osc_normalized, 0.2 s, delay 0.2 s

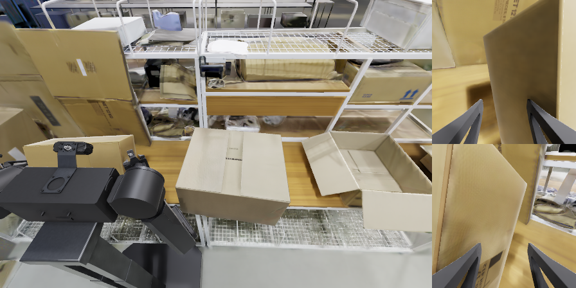R 341 13 285, 80 56 -22, 57 -82 -1, 56. L 311 541 277, 84 -48 -27, -44 -88 19, 53. Camera -268 -427 1014, 70 2 -71, 2 -100 -1

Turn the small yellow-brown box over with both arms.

[0.002, -0.003, -0.038, 0.001, -0.002, 0.000, -0.15, 0.005, 0.005, -0.039, 0.000, 0.000, 0.000, -0.10]
